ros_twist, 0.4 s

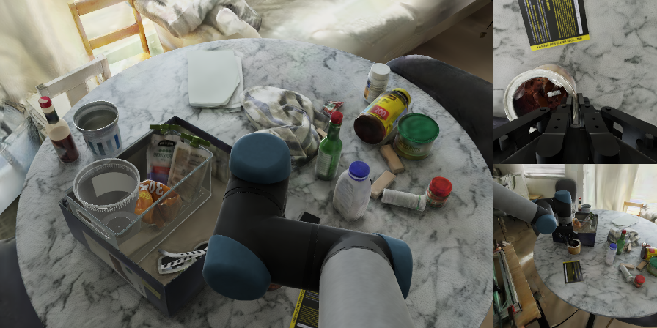R 496 -151 93, 0 0 -100, -64 77 0, 5. Camera 146 -10 806, 62 -22 -76, -33 -94 0

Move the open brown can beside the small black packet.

twist: {linear: {x: 0.000, y: -0.031, z: -0.001}, angular: {x: 0.02, y: 0.01, z: 0.11}}
gripper: {position: 0.000}
